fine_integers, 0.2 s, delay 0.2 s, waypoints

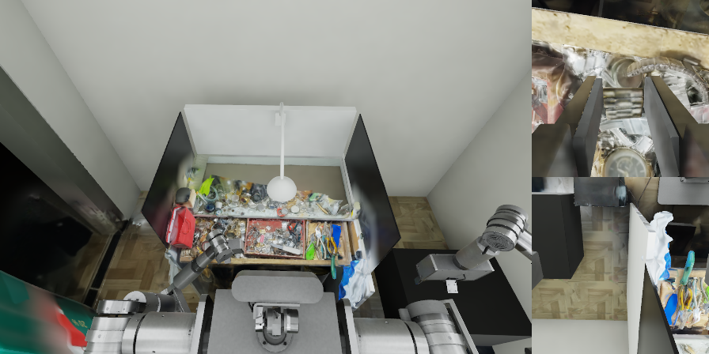R 183 -492 311, 2 0 -100, -1 100 0, 80. L 390 195 -15, 19 -7 -98, -13 99 -9, 20. Camera -96 13 1143, 63 2 -77, 3 -100 0
18348,-49163,31090,-234,31220,-36,7999,39029,19478,-1481,-2083,29467,-1174,1981

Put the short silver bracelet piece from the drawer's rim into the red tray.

18212,-49193,30881,-235,31221,-54,7998,47198,11721,2425,-949,29690,-2599,725
